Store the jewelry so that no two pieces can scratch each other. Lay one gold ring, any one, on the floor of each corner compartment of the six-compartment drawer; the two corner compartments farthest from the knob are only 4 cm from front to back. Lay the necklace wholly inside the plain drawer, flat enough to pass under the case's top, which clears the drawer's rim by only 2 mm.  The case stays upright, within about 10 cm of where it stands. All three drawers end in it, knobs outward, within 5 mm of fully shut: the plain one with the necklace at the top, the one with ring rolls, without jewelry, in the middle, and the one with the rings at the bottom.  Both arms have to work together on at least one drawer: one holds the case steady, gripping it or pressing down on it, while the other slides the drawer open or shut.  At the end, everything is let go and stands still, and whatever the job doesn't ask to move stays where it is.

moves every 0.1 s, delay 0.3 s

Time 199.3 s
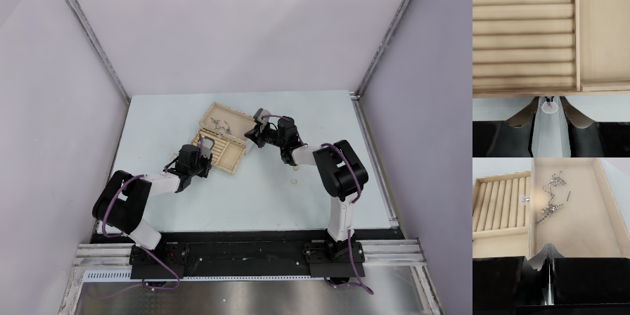C559 R500710407415518550551496586000 L463732384536561570589501453018

R500515495495498497500
R501515496495499497500
R501515496495498497500
R500515495495498497500
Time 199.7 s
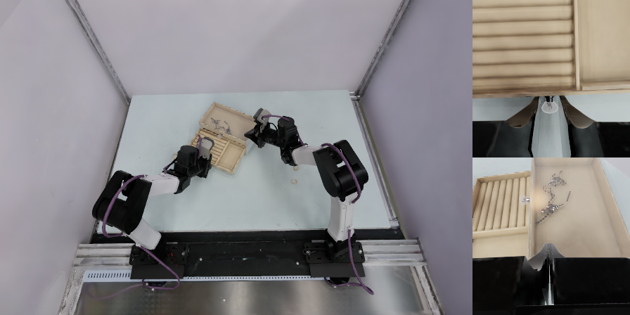C559 R500710407415518550551496586000 L463731385538559571588501452018

R500515495495498497500
R500515495495498497500
R500515496495498497500
R500515495495498497500
R500515495495498497500 L500500501
R500515495495498497500
R500515495495498497500
R500515495495498497500 L500497501
R500515495495498497500 L500494500501500499490
R500515496495498497500 L500494501
R500515495495498497500 L500495500
R500515495495498497500 L500495500
R500515495495498497500 L500495500
R500515495495498497500 L500495500
R500515495495498497500 L500495500
R500515495495498497500 L500495500
R500515495495498497500 L500495500
R500515495495498497500 L500496501
R500515495495498497500 L499498501
R500515495495498497500
